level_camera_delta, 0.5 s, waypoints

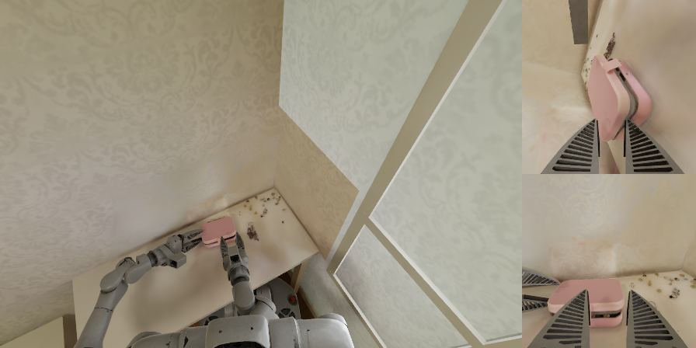R -150 1094 520, -26 36 90, 96 0 28, 58. L -301 1153 559, 59 47 65, -15 86 -49, 38. Camera 1214, -1 78 63, 100 1 0

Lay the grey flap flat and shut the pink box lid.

R500500500500500500501 L460484481497494494511
